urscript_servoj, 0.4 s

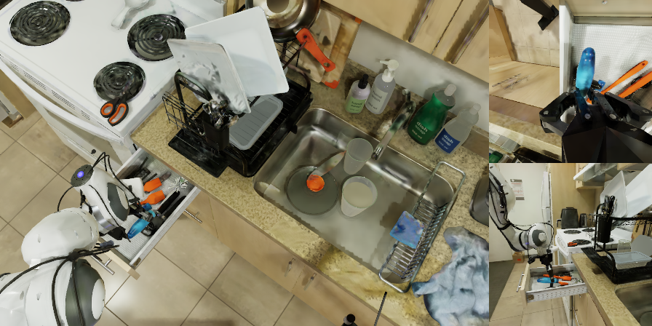R joints 3 29 -1 -120 -28 145 59, 573 -21 -62, -1 -28 -96, 53 81 -25, 23. Camera 112 -353 1273, 44 1 -90, -1 -100 -1
servoj([0.0508, 0.5118, -0.0124, -2.0882, -0.4890, 2.5275, 1.0307])
rq_move(188)

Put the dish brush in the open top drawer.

servoj([0.0431, 0.5999, -0.0263, -1.9917, -0.5006, 2.5290, 1.0268])
rq_move(254)
